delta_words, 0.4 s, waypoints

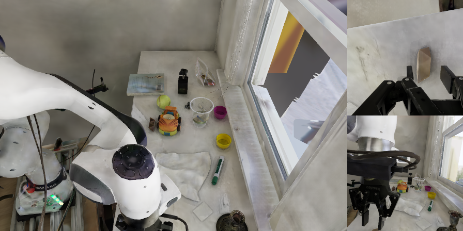R -71 675 211, -1 100 -4, -99 0 15, 45. Camera 742, 0 71 70, 100 0 0

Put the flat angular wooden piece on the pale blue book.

R left 2 up 1 away 6 tipaway 2 ccw 1 open 1
